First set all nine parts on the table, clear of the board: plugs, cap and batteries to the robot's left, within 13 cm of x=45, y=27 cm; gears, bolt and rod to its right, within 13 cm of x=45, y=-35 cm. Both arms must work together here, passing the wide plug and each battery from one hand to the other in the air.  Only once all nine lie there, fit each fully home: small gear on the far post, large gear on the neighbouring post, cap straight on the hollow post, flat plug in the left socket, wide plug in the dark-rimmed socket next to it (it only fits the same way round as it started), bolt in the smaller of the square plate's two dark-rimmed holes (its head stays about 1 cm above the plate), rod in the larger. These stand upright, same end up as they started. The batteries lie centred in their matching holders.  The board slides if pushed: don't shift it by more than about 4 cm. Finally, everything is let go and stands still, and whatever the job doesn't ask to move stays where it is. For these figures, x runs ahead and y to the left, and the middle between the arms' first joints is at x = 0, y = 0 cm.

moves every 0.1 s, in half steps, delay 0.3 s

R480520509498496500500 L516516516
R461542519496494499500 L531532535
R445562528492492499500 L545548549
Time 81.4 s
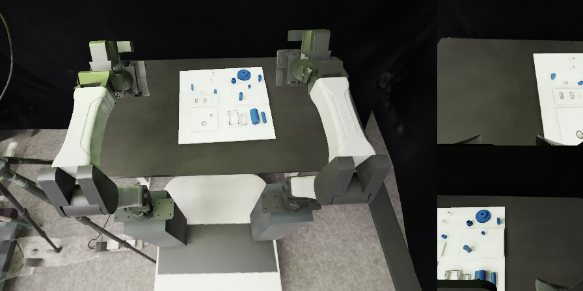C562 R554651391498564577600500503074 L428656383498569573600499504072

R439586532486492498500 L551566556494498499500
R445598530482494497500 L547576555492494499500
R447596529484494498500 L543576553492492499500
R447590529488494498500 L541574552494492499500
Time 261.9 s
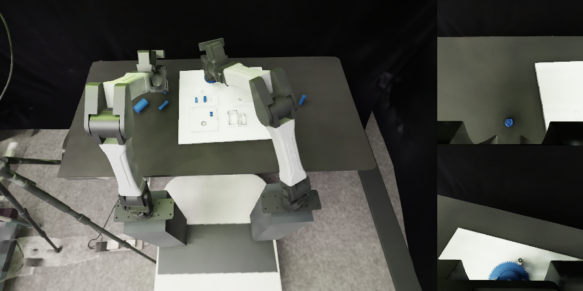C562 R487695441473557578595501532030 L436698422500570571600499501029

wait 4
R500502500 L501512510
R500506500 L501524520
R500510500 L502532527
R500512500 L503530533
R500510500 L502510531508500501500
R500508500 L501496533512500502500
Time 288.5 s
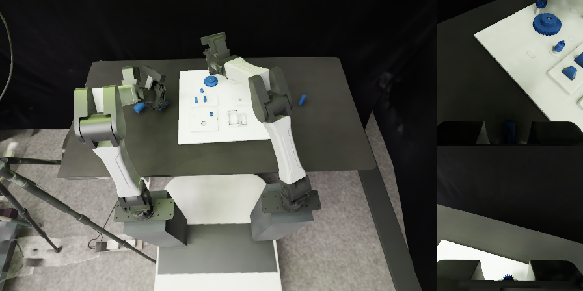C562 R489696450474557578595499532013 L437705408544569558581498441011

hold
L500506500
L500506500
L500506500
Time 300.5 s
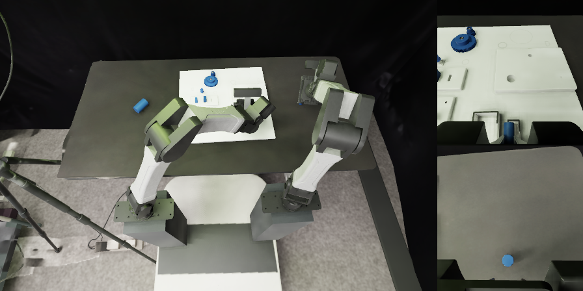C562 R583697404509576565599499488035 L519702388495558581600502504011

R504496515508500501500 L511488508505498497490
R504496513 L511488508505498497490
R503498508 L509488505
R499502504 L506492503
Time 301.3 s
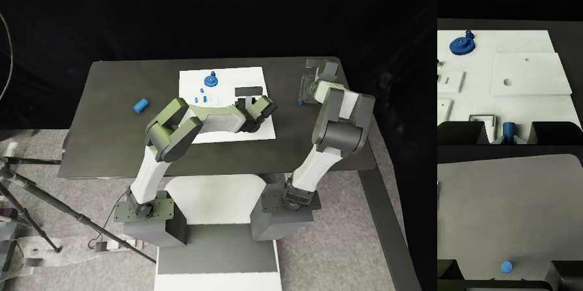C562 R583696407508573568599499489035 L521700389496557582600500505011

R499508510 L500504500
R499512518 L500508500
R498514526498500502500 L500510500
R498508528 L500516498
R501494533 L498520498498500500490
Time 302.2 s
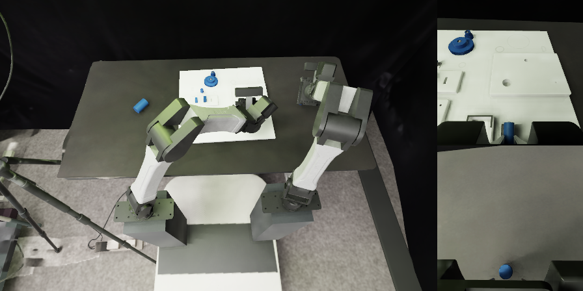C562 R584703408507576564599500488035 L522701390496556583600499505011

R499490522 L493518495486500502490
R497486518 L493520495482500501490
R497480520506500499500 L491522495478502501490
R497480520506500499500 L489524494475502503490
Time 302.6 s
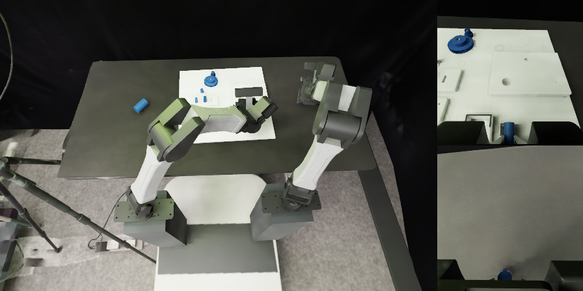C562 R584704409507576565599500488035 L522702390496557582600498506011

R497480520506500499500 L485524494477502503490
R497482518507500497500 L483522493483500504490
R499488510 L483522490485502504490
R500496502 L487520490489502505490
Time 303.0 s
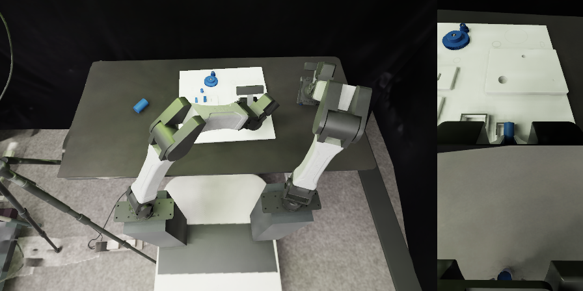C562 R584703410507575566599501488035 L523702390497562579600497506011

L487518492489502505490
R504498499 L487518492489502505490
L487518492491502505490
L487516492493500505490
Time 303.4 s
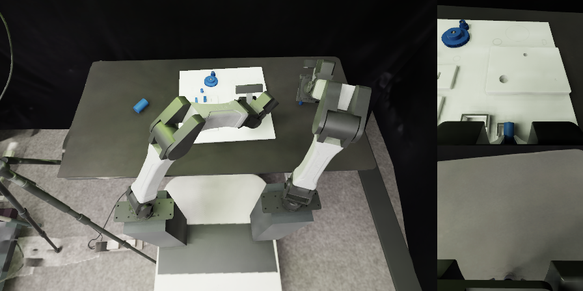C562 R583702412507574567599501489035 L523702390497564577600497506011

L487516492495500505490
L489516492495500505490
L489516492495500505490
L489514492495500505490
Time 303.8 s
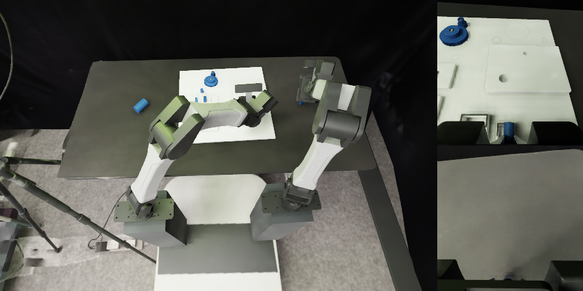C562 R584702412508574567599500488035 L523702390498565576600496506011

L489514492495500505490
L489514492495500505490
L489514492495500505490
L489514492497500506490
L489512492497500506490
L489512492497500506490
L491512493497500506490
L491512493497500506490
L491512493497500506490
L491512493497500506490
L491512493497500506490
L491512493
L493512493
L493510495
L493510495
L493510495
L493510495
L493510495
L493510495
L493510495
L493510495
R498500500498500502472 L491500495503500505490
R498500500498500502472 L491490493511502508490
R498500500498500502486 L489482492517502509490
R500500498498500500494 L489472494521502509490
R500500498498500500494 L494470499517502507490
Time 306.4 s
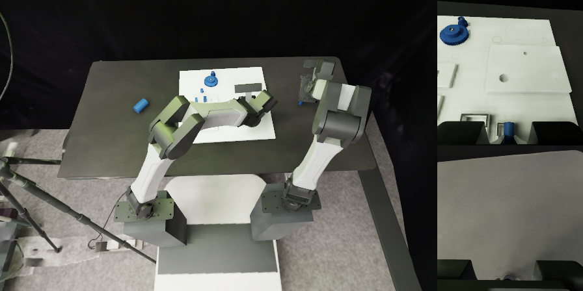C562 R584701412508574567599500488014 L523703390498564577600496506011

R500500500498500500494 L499462506516500502490
R500492500 L499462504512500504490
R500486498 L497462504510502503490
R500480500 L497462504510502503490
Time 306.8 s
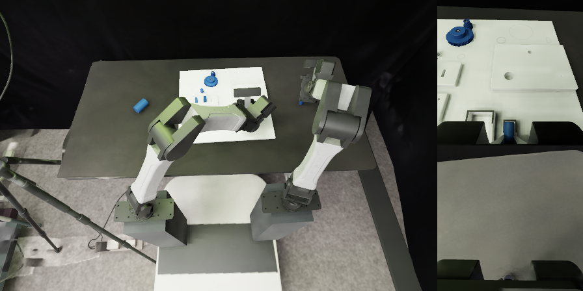C562 R584701411508574567599500488014 L521704389496561579600499506011

R502474502 L497462504510502503490
R501472504 L497464504510500503490
R501470504 L497464504510500503490
R502476502 L499464504508500501490
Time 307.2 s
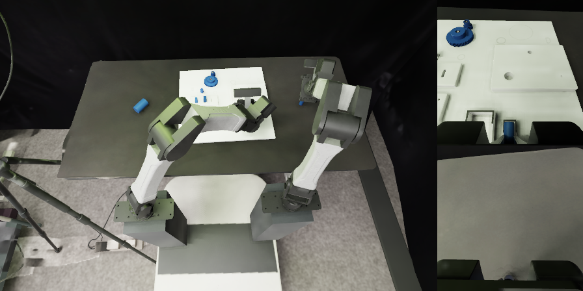C562 R583700411507575566599500488014 L521704389496561579600500506011

R502484502 L499466504508498501490
R502490502 L499466504508498499490
R502494502 L499466506508498499490
R501494504 L499466506506498499490
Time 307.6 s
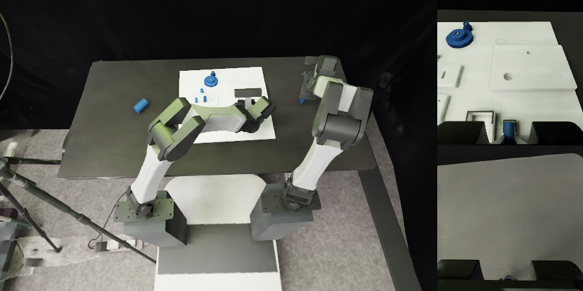C562 R583697411508574566599500488014 L521704389496560580600500505011

R501492504 L501468506506498499490
R501492504 L503478505
R501494504 L519484511506498489490
R502496502 L528482514507498483490
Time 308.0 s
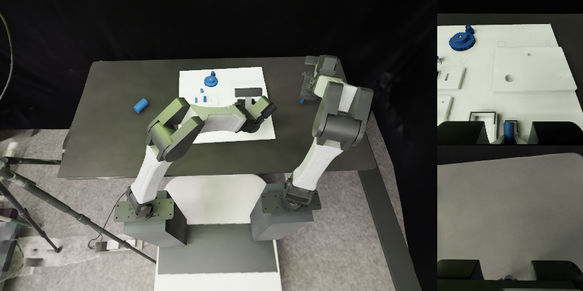C562 R583697411507575566599500488014 L518702388492559580600506505011

L526482516507498483490
L526482516507498483490
L526484516507498483490
L526484516507500483490
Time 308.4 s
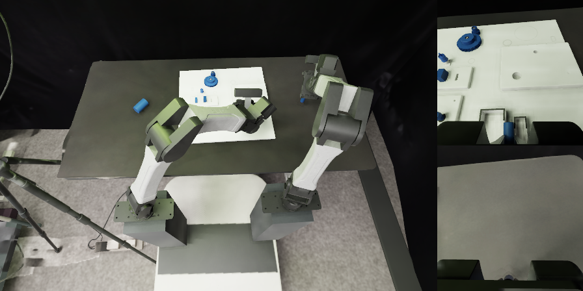C562 R583697411508574566599500488014 L517702387491560580600508505011

L522484513506500487490
L517488509503500490490
L514492504501500492490
L508496503
hold
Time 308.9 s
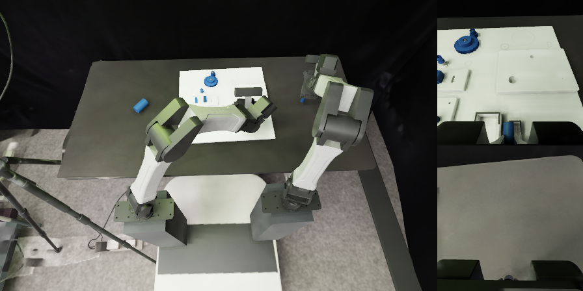C562 R583697411508574566599500488014 L519701389493558581600503506011

hold
hold
hold
hold
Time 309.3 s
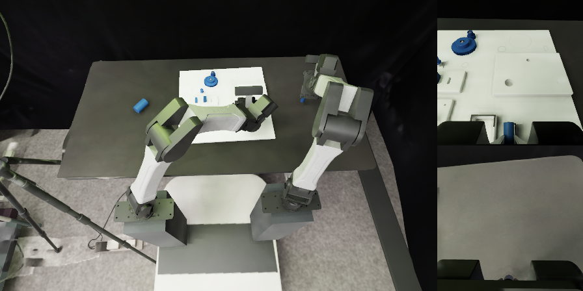C562 R583697411508574566599500488014 L520700389495558582600501506011

L498504498504500501490
L500510498
L500514500508500501490
L494522499508498501490
L490526497505498505490
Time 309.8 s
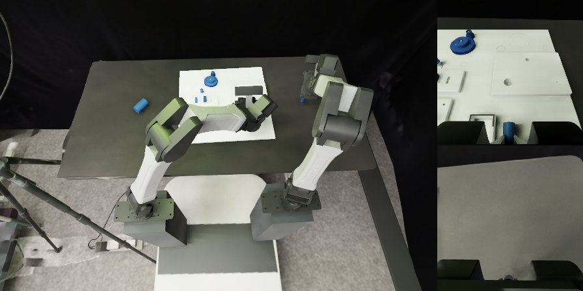C562 R583697411508574566599500488014 L521700389496557582600499505011

L489526492503498507490
L489522492503498507490
L488524488503500508490
L486524486501500510490
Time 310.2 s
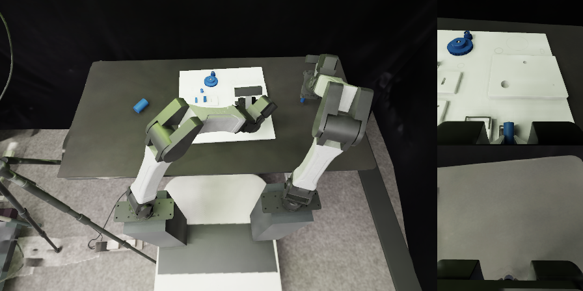C562 R583697411508574566599500488014 L522700390498555583600496506011

L486522484501498510490
L486518488501498510490
L486518488501498510490
L483518490501498510490
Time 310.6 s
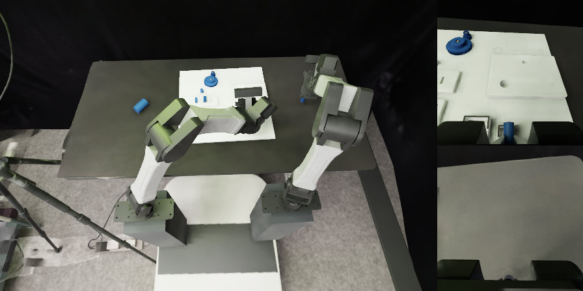C562 R583697411508574566599500488014 L522701390498555584600496505011

L483518491501498508490
L483520490501498508490
L485518490501498508490
L487516492499498508490
L492508497
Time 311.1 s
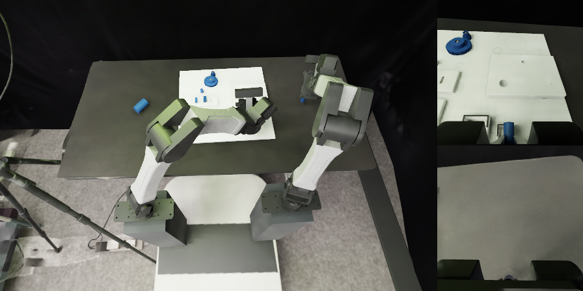C562 R583697411508574566599500488014 L522701389497554584600497505011

L494506497
L494508497
L496508497
L496508497
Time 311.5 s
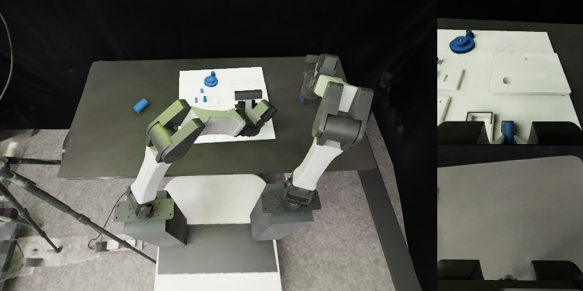C562 R583697411508574566599500488014 L521702389496554584600498506011

L496508497
L498508498
L498506498
L498506498
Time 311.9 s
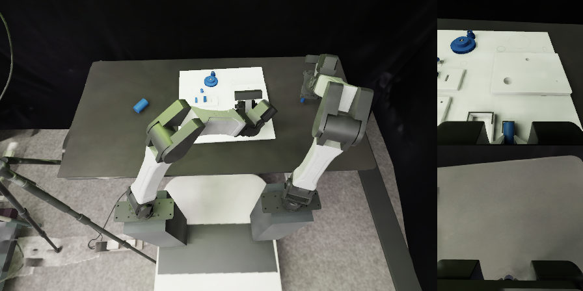C562 R583697411508574566599500488014 L521702389495554584600499506011

L498506498
L498506498
L498506498
L498506498
L498506498
L500506498
L498506498
L498506498
L498506500496502501490
L498508500492502501490
L496510499490502503490
L496512499486502502490
L498514500482502501490
L500516500478502501490
L502516498476504499490
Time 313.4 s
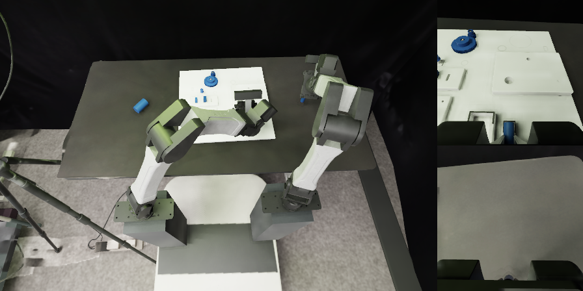C562 R583697411508574566599500488014 L521702389495555583600499507011

L504514499476504497490
L505508497480502497490
L503508496486502498490
L502506498490502499490
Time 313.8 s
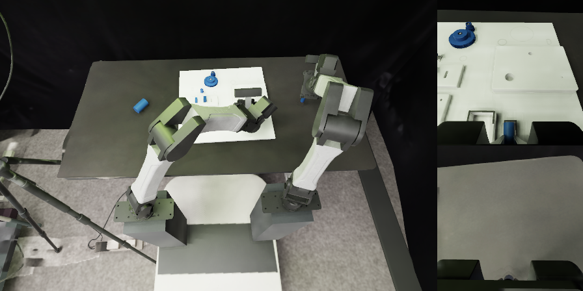C562 R583697411508574566599500488014 L520704389495562578600500506011

L502504498492502497490
L502506498492502497490
L503504496494502499490
L502502498
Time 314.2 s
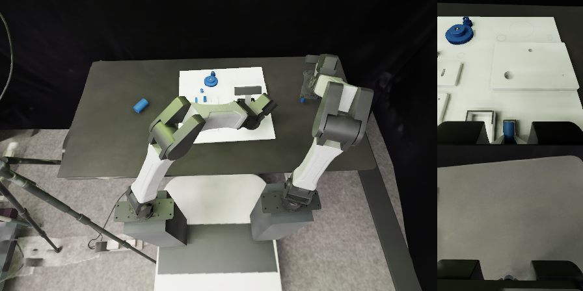C562 R583697411508574566599500488014 L521704389495565576600500506011

hold
hold
hold
hold
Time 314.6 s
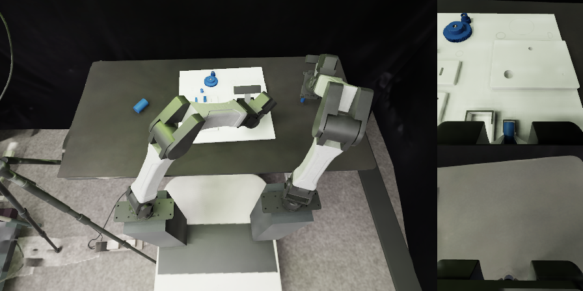C562 R583697411508574567599500488014 L521704389496566575600500506011

L498502500500500500514
L498502500500500500512
L498502500500500500511
L494502499
L499496506
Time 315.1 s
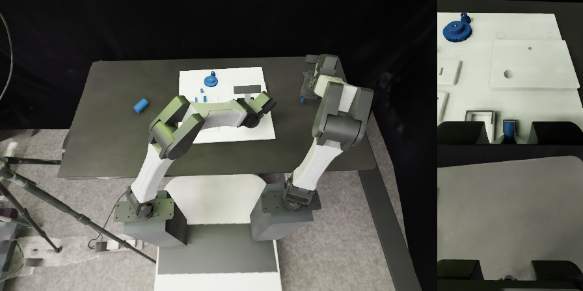C562 R584697411508574567599500489014 L521705388497567574600499505024

L503490508507498497500
L501490508507498497500
L503490508507498497500
L501490508506498499500
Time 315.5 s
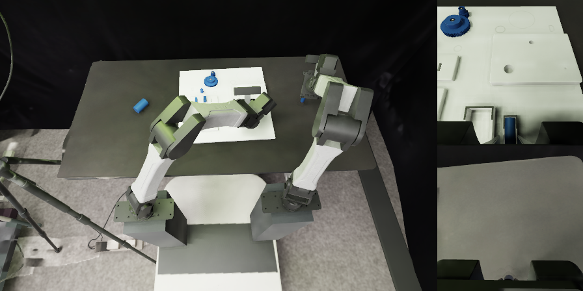C562 R584696411508574567599500489014 L520706388496569573600501505022

L501488508
L502468502
L502448498
R498472500 L501428494504500499500
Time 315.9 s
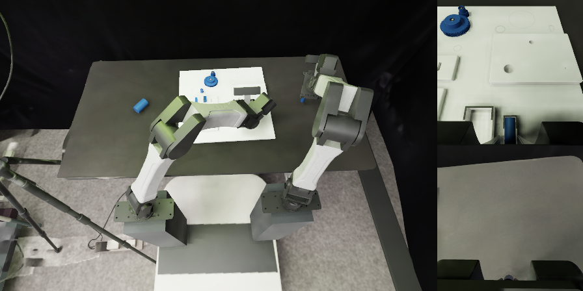C562 R584696411508574567599500489014 L520706388496568573600501506022

R496444497 L501410492
R471436490500496500490 L472412496505504497527
R448442482498492500490 L443422502505510497527
R421472470492488501490 L421444505505514497517
R408504463486486502490 L415466512501518496500
R409520457484488502490 L425478517501520494500
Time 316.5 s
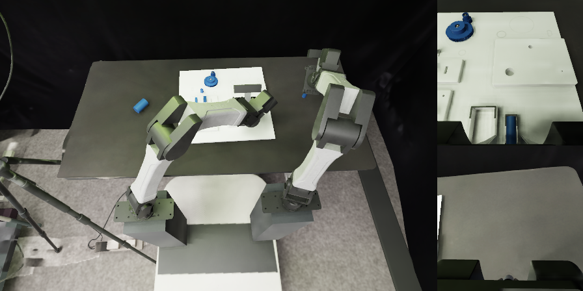C562 R582687412508571570599498490014 L517699386496567574600501504050

R414528451484490502490 L437478515501524492500
R417530448484490502490 L445470514503528490500
R418528452484492500490 L449466517506530489500
R418526454486492500490 L447464519506530487500
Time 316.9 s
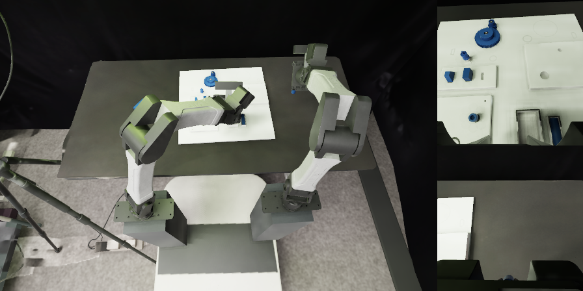C562 R567684410501571570600498501014 L499699387496569572600505500048

R420524454486492500490 L445466518506530489500
R422526452486492500490 L445470516505530491500
R424526451484492500490 L445472514507530491500
R424526451484492498490 L446474512507532491500
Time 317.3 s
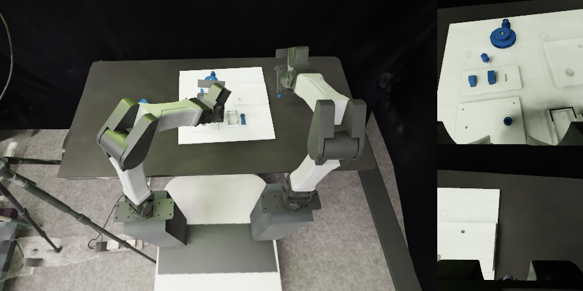C562 R552684407496573569600497509014 L485698388503570572600504492048

R424526451484492498490 L442474512507532493500
R424526453484494498490 L441472516507532493500
R426524453486494496490 L443472516507532493500
R428522455486494496490 L441474514507532493500
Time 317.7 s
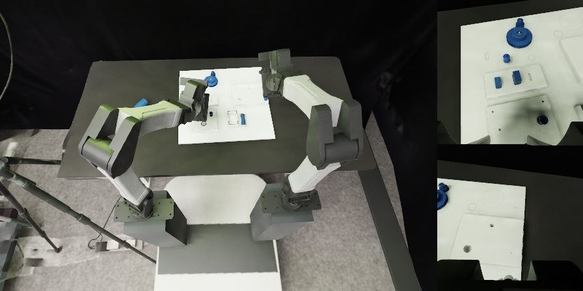C562 R538684403490574567598497518014 L471698389510570571599503484048

R429520459486494496490 L442476510507534493500
R428518463488494496490 L440478508507534495500
R428516467488494496490 L442476508507534495500
R425520471489492494490 L442476508507534495500
